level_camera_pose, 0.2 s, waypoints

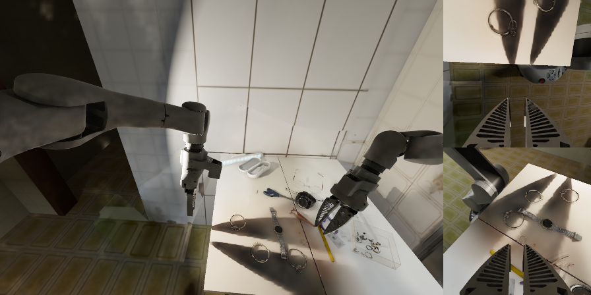R 352 562 371, -45 86 -24, -46 0 89, 25. L -109 550 434, -10 97 -22, -2 -23 -97, 29. Base. Camera 648, 0 54 84, 100 -1 0
R588641343455586476454500589025 L473637358490597478498477403029 B500500500

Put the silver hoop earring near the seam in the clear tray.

R579642343449581470448498585026 L473637358490597477498477403029
